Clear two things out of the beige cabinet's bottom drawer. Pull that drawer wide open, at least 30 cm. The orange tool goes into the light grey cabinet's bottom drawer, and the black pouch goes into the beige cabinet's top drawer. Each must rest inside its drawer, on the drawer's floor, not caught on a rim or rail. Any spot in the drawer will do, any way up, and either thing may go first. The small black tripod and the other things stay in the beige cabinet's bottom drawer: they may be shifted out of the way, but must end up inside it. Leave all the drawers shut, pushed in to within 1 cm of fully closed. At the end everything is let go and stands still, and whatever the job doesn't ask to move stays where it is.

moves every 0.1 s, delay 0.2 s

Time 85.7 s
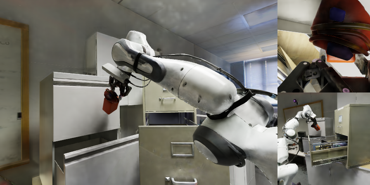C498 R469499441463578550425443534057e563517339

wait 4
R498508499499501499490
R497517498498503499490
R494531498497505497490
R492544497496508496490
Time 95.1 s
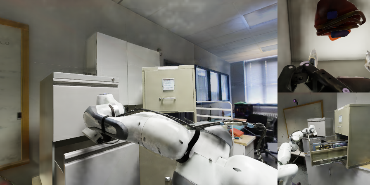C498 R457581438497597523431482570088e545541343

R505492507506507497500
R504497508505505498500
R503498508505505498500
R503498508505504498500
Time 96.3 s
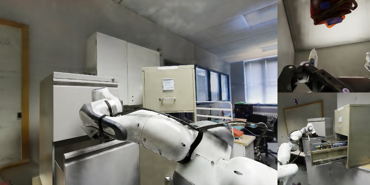C498 R460574439504595532438477575088e545541342

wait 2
R501488499501499504500
R502476499503499507500
R503454499505499514500
R506438495506498520500
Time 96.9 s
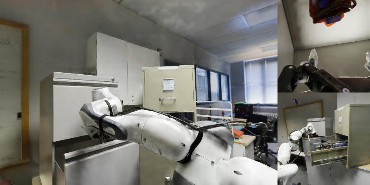C498 R460571441503594535439474575088e545539340

R509431489505496523500
R512433485503495524500
R511448474501495522500
R508462466500495519500
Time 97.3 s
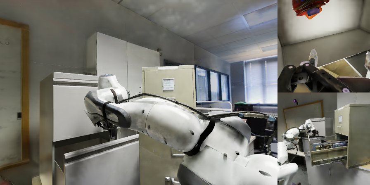C498 R460551442489588545445457571088e547531330

R502481456498496514500
R499495450497496509500
R498504452497497506500
R498508453497498504500
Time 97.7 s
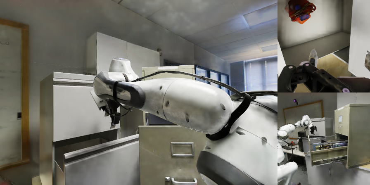C498 R461533431473583548451445568088e554521315

R498510453497499503500
R499510453497499502500
R502511465497500502500
R503510465
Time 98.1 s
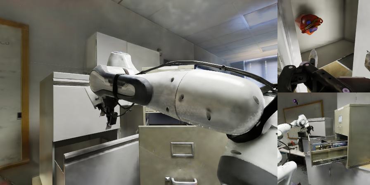C498 R459532418470583547451444567088e557519305

R503511464
R502510458
R503511466
R505513464
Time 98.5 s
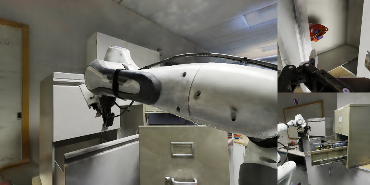C498 R457531407468583546451444567088e560518298

R507516462
R508517462498502498500
R513527462498502499500
R518536465499502499500
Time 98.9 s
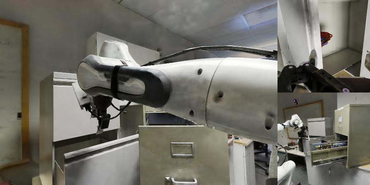C498 R455530395467583546451444567088e563519290

R519535476
R521541487501501501500
R523546496502501503500
R525551499502501504500
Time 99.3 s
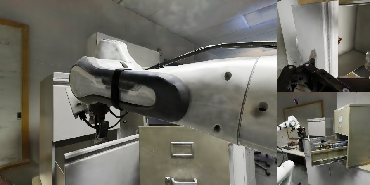C498 R457536384469583546451445567088e566521280

R528555500502500504500
R530556501503499504500
R532556502504499504500
R528545503503499503500
